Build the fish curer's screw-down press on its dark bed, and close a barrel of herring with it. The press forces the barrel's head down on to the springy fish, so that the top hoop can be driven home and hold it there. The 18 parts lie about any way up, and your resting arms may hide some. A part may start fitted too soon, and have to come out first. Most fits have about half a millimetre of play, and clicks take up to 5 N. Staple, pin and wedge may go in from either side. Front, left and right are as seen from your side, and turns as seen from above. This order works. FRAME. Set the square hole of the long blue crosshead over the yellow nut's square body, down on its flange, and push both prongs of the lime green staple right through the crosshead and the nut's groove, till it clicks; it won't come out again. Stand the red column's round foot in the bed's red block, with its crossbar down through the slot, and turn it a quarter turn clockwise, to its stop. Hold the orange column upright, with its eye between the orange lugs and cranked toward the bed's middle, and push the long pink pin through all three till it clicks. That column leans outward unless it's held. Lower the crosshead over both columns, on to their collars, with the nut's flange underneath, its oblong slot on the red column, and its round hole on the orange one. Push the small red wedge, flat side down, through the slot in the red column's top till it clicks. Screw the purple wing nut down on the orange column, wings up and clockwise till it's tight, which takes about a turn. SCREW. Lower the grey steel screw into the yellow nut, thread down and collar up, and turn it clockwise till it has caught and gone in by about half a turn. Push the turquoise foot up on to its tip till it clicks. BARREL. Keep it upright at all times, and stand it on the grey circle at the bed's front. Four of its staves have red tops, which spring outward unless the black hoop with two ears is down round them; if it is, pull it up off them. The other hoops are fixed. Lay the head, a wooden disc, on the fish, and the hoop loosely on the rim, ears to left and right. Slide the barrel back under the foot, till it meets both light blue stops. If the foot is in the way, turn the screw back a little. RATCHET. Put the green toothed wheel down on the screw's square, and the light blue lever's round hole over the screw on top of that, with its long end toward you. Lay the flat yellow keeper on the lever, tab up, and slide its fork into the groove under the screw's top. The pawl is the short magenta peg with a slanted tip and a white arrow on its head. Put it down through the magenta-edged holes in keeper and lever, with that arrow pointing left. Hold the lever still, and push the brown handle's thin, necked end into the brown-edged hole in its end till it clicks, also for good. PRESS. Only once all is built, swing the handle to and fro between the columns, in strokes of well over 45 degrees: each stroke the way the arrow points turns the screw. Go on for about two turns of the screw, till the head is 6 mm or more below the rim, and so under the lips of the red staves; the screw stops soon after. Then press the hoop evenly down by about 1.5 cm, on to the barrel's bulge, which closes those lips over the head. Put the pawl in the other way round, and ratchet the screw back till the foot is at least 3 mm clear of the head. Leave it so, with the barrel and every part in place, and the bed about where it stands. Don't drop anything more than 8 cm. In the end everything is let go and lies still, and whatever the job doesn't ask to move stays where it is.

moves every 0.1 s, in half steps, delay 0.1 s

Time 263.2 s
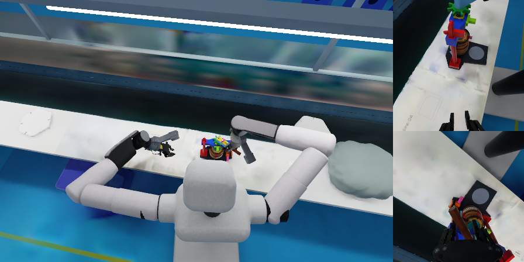C562 R541773360499600499407499462033e604676324 L458787365549586511520500402023e382706293

R412500454500560496500
R388500468502568496500
R376502500502570498500
R375504530500570498500
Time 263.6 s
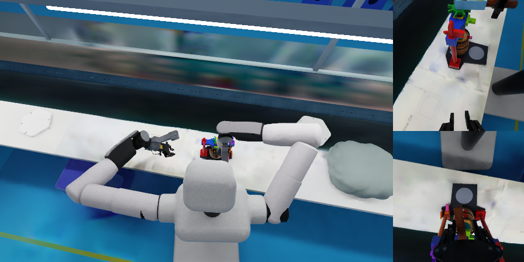C562 R522773352500600499400500509033e590671330 L458787365549586511520500402023e382706293

R399504553500564498500
R421504562502556500500
R453504550502540500500
R472502537500526500500
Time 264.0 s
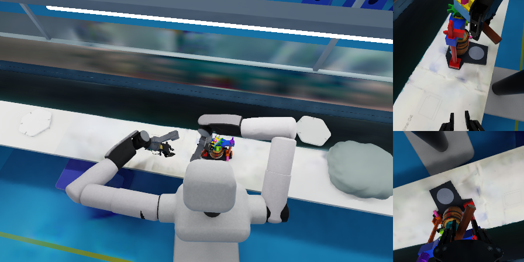C562 R502773363500600500415500553033e572673337 L458787365549586511520500402023e382706293

R494502506500504500500
R509500486500486500500
R538500458500464500500
R559498445502450500500
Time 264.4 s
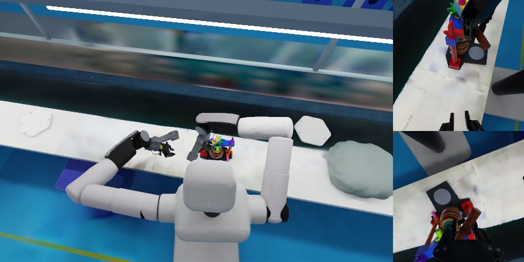C562 R504774361500600500411500545033e574673336 L458787365549586511520500402023e382706293

R593500443500438500500e580470462
R616498452500428500500e600476451
R634498487500428498500
R631498511498428500500
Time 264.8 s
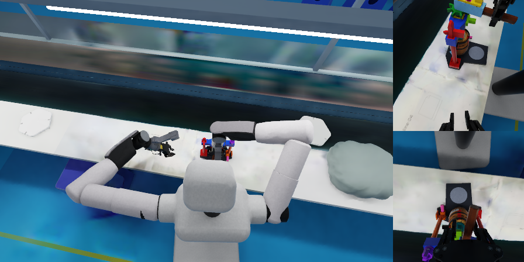C562 R525774352501600500400501495033e590671330 L458787365549586511520500402023e382706293

R608498537498438502500
R585498548500448502500e571550478
R550500543500466502500e544546494
R526504529498478502500
